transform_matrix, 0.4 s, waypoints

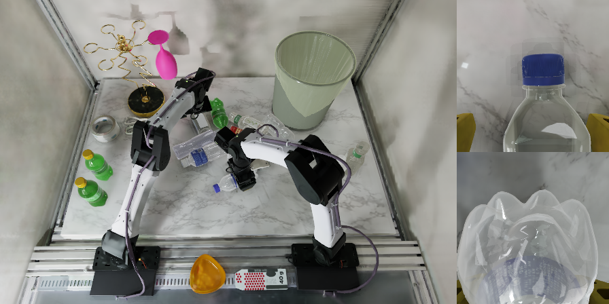R 263 -54 23, 0 0 -100, -91 -41 0, 56. L 556 124 42, 41 17 -90, 34 -94 -2, 72. Camera -164 -10 951, 50 0 -87, -1 -100 -1
right matrix: 0.409 -0.913 0.001 0.263 -0.913 -0.409 0.000 -0.054 0.000 -0.001 -1.000 0.023; gripper: 0.056
left matrix: 0.849 0.337 0.408 0.556 0.294 -0.941 0.165 0.124 0.439 -0.020 -0.898 0.042; gripper: 0.072

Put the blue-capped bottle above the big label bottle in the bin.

right matrix: 0.409 -0.913 0.002 0.263 -0.913 -0.409 0.002 -0.054 -0.001 -0.003 -1.000 0.023; gripper: 0.016
left matrix: 0.830 0.343 0.440 0.567 0.303 -0.939 0.160 0.125 0.468 0.001 -0.884 0.029
